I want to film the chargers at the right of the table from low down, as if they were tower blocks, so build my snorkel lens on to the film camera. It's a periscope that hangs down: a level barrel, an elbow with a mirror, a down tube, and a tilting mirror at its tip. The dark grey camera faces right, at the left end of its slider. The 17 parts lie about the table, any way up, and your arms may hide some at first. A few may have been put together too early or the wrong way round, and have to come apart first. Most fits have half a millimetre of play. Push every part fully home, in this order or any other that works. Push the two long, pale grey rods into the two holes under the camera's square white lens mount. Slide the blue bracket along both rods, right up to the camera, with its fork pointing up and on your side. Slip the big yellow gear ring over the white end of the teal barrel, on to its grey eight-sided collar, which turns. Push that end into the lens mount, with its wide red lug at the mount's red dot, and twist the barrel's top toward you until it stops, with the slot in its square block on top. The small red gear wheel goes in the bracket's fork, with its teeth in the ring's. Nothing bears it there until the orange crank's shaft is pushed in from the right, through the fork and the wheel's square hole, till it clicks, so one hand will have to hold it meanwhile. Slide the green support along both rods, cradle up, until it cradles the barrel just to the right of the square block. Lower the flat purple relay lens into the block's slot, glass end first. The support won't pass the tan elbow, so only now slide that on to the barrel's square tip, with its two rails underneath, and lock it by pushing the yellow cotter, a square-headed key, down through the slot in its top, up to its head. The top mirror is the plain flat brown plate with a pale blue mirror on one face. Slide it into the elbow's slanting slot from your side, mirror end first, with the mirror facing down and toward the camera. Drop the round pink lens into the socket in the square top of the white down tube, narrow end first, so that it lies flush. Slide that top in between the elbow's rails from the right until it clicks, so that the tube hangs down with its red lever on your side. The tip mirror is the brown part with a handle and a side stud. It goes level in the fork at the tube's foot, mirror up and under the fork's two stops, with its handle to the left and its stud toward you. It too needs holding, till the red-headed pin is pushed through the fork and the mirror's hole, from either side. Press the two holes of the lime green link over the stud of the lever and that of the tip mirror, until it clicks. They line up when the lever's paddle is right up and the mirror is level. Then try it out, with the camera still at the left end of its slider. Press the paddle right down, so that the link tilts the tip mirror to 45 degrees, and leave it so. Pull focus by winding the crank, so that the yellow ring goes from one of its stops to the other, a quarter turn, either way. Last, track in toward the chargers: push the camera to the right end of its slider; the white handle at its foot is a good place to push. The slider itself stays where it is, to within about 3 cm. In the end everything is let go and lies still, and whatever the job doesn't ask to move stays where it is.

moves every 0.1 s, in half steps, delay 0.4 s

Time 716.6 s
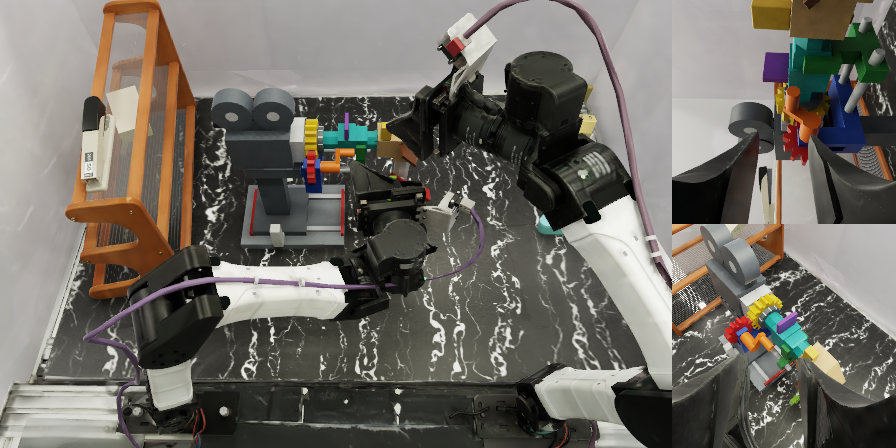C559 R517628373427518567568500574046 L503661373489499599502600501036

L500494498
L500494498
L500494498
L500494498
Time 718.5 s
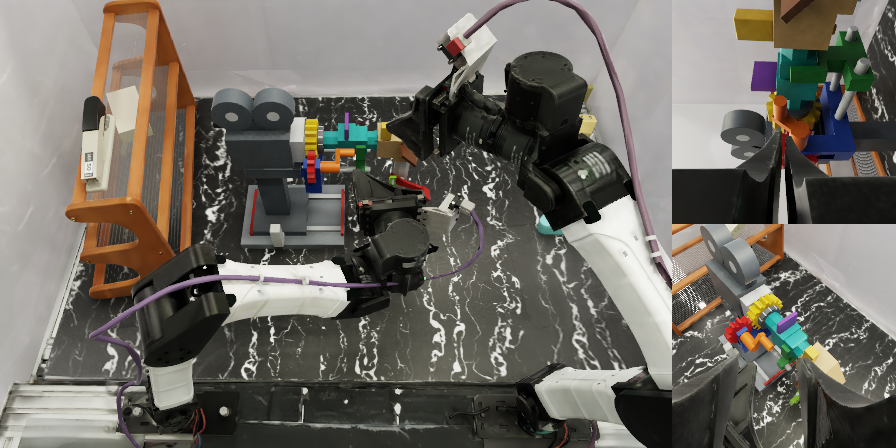C559 R517628373427518567568500574046 L504664375491500600503600500000

L466534522500494484500
L454520521500486486500
L457518515501486490500
L461518512499488494500
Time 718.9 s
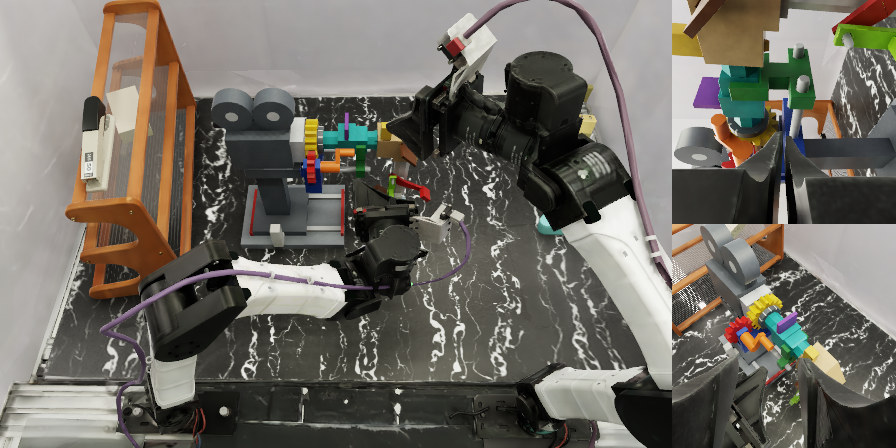C559 R517628373427518567568500574046 L505677379498503600508600497000

L463518508500488498500
L463518508498488500500
L463518508498488502500
L465518508498490504500
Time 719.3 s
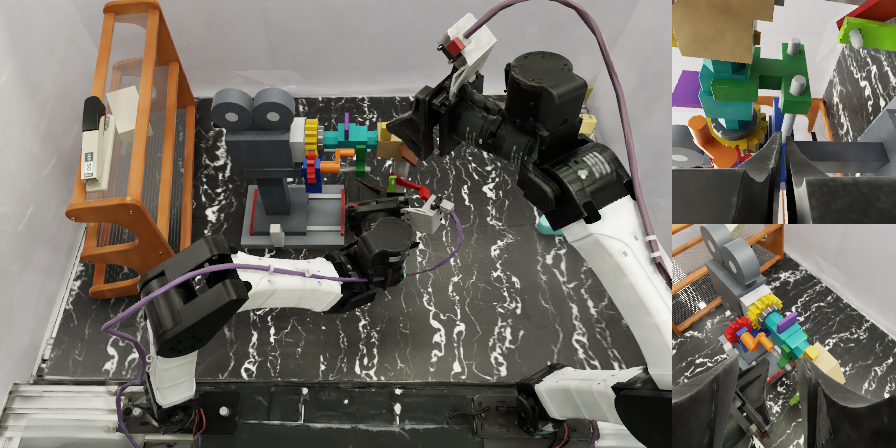C559 R517628373427518567568500574046 L501678382495503600514599497000

L467518508498490504500
L467518508497490506500
L470518505497492506500
L474518503497494506500
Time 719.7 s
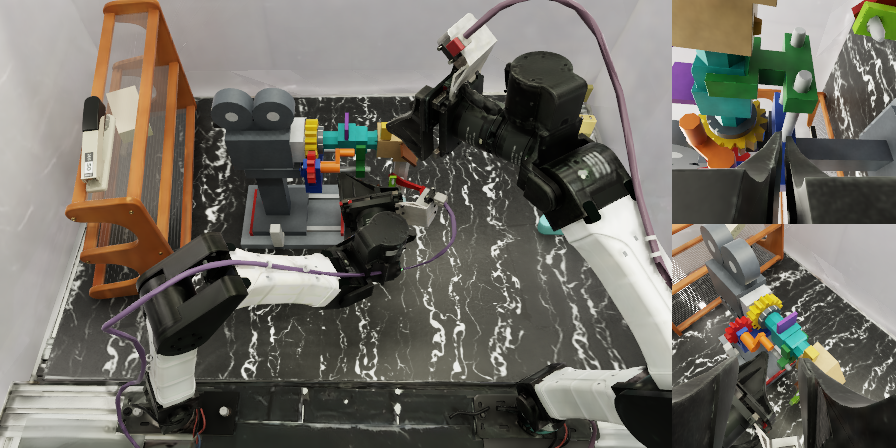C559 R517628373427518567568500574046 L498678384491503600515599498000

L480520498497496506500
L481520496497496506500
L483520496497496506500
L483520496497496506500
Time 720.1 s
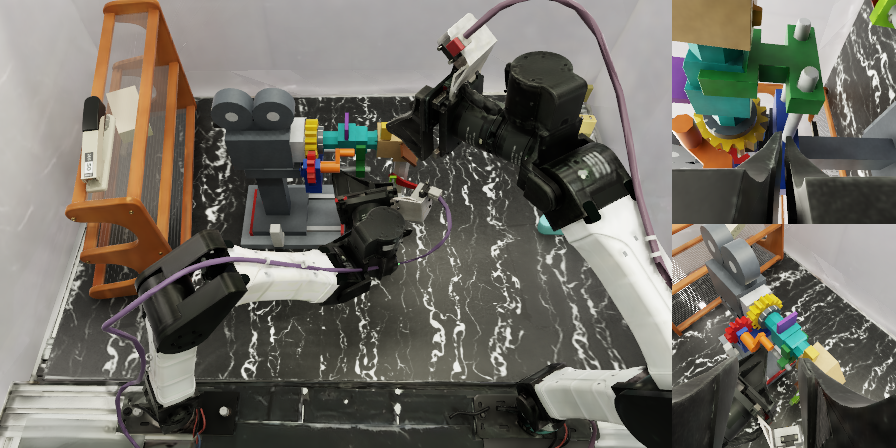C559 R517628373427518567568500574046 L495678386488503599515599499000

L486516498498496504500
L490508499
L494502501
hold
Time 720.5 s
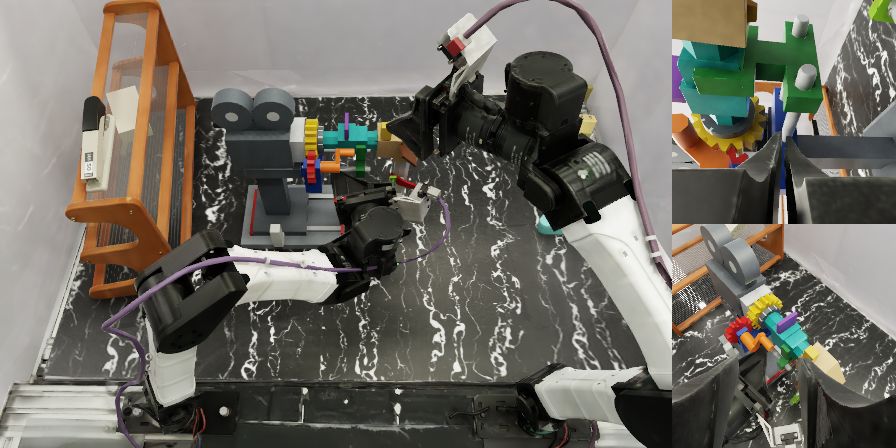C559 R517628373428518567568500574046 L495679386487504599514599498000

hold
hold
L496500500
L490500501500502500500
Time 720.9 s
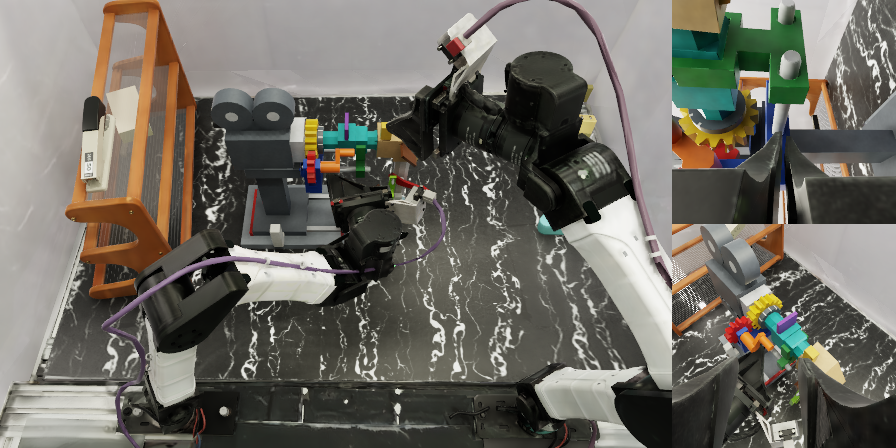C559 R517628373428518567568500574046 L493680385485504599512599497000

L486500502
L486496502
L492488501
L496482500502504496500
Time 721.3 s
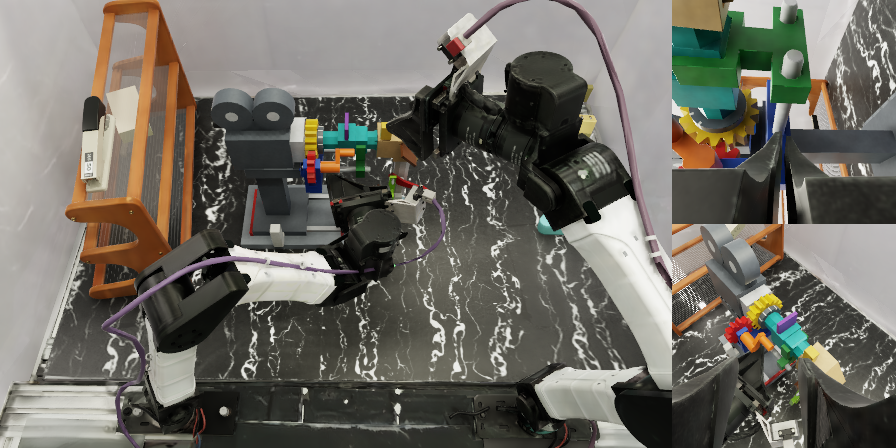C559 R517628373428518567568500574046 L493681385485504599512599498000

L488480499502500496500
L482478500504498496500
L478478498504494498500
L472478499504490498500
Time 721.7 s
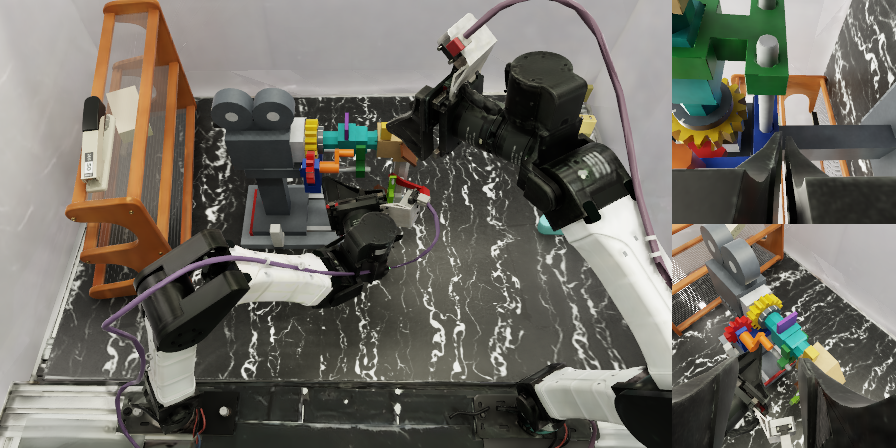C559 R517628373428518567568500574046 L491683385485505599510599497000

L466478500502488498500
L464478498502486498500
L464478498502486498500
L464478498502486498500
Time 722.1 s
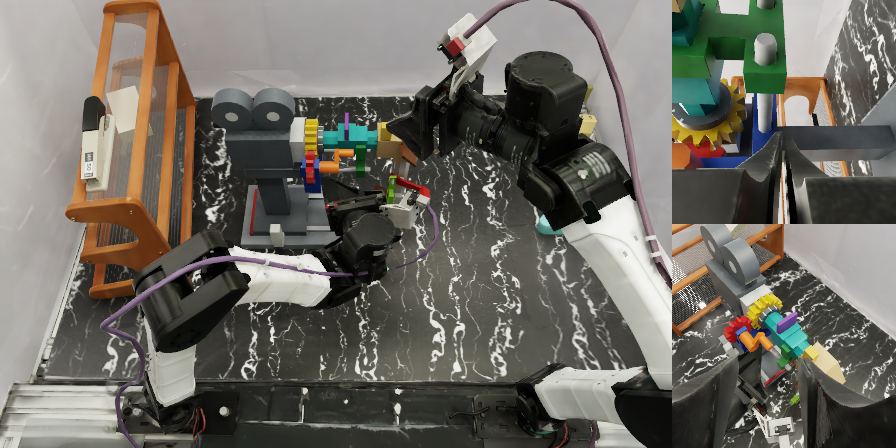C559 R517628373428518567568500574046 L491683385486505599510599496000

L464478498502486498500
L464478498504486498500
L466478500504486498500
L464480500504486496500
L464478500504484496500
L464478500504484496500
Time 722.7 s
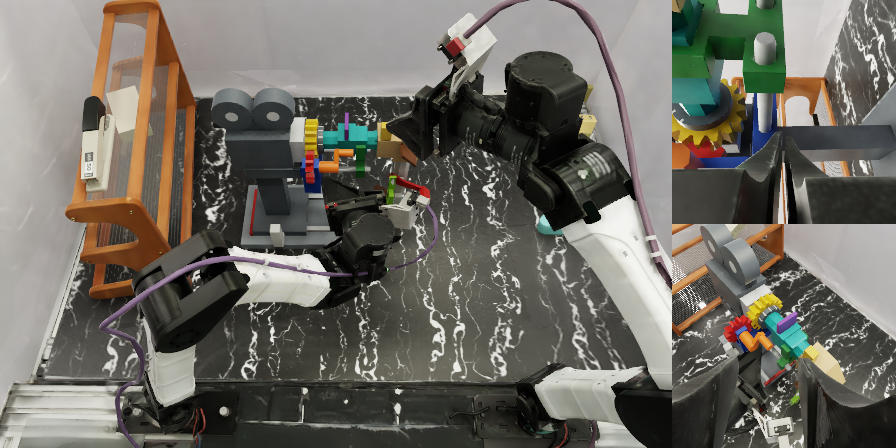C559 R517628373428518567568500574046 L491683385486505599509600496000

L488488497502494498500
L511498495500502498500
L517498494
L523498491
L543496485
L558496479
L577504473500508484500
L591514468501518472500
L592524461502524462540
L592528461501526454540
